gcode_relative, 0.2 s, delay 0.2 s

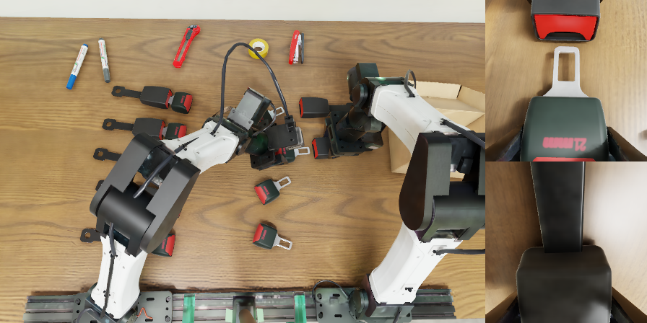R 364 -220 22, -4 18 -98, -100 -8 2, 50. L 352 -99 17, 5 -68 -73, -100 -9 1, 51. Camera 60 28 788, 33 -4 -94, -2 -100 3

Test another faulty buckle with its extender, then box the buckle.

T1 G91 G1 X0.0 Y0.0 Z0.0 A0.0 B0.0 C0.0 S6.2
T2 G91 G1 X0.8 Y-9.0 Z0.1 A-0.6 B-0.3 C-0.1 S9.0
